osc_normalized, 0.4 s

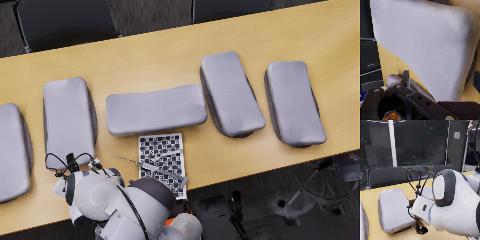R 376 392 103, 77 33 -55, -55 -10 -83, 87. Camera -5 -5 1299, 42 -5 -91, -7 -100 2

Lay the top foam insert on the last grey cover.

[-0.001, 0.003, 0.103, 0.002, -0.005, 0.001, -1.00]
